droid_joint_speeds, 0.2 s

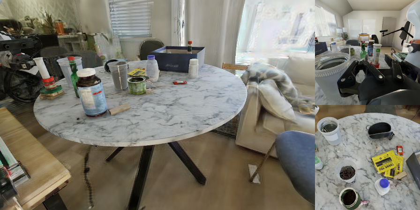R joints 37 47 27 -106 -48 56 -7, 308 206 144, 11 -99 0, -99 -11 -1, 60. Camera 82 -643 284, 69 55 -47, 60 -80 -4

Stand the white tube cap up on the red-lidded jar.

[0.04, -0.12, 0.03, 0.04, 0.01, -0.14, -0.05, 0.33]
